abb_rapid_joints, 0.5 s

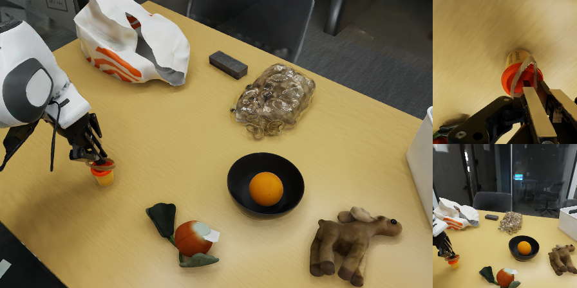R joints 19 -21 -3 -161 -27 143 87, 377 77 75, 17 -20 -97, 76 66 0, 14. Camera 138 -466 735, 51 42 -75, 65 -76 1
MoveAbsJ [19.2,-21.0,-2.9,-161.2,-27.1,143.4,87.0], vmax, fine, tool0;
g_MoveTo 13.7;

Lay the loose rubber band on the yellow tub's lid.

MoveAbsJ [21.2,-26.6,-3.0,-159.1,-23.7,135.8,84.3], vmax, fine, tool0;
g_MoveTo 24.3;
